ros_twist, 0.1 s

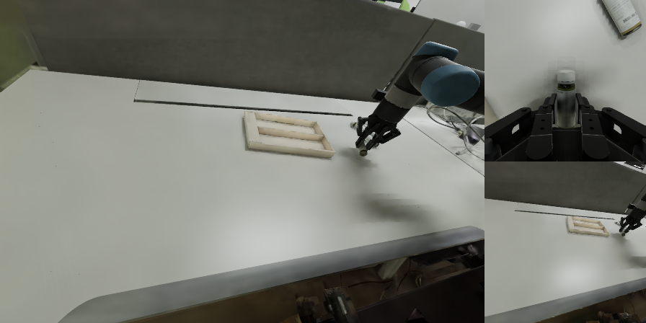R 556 -178 45, 0 0 -100, -52 -85 0, 22. Camera 164 428 371, 67 -31 -67, -24 -95 20

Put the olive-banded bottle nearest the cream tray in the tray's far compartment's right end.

twist: {linear: {x: 0.111, y: 0.147, z: 0.095}, angular: {x: 0.01, y: 0.01, z: -0.89}}
gripper: {position: 0.000}
